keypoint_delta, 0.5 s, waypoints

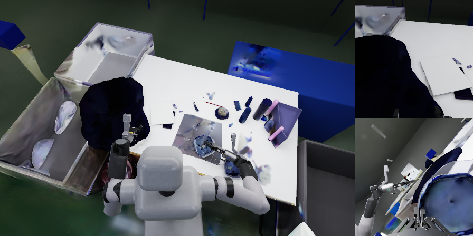R 183 1181 492, -89 -16 43, 15 78 61, 2. L -284 1161 601, 7 60 80, 100 0 -9, 70. Camera 1335, 0 87 50, 100 0 0

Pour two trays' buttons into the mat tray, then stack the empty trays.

R505509499503493501501486496
